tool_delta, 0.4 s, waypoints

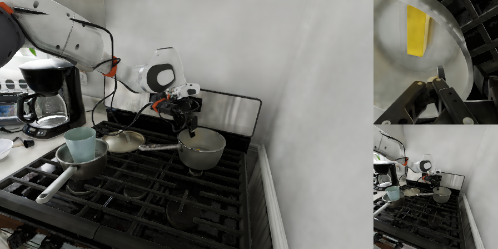R 47 371 684, 34 94 2, -62 21 76, 42. Camera 486, 5 43 90, 99 -11 0

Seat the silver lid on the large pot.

R512510441504502525499
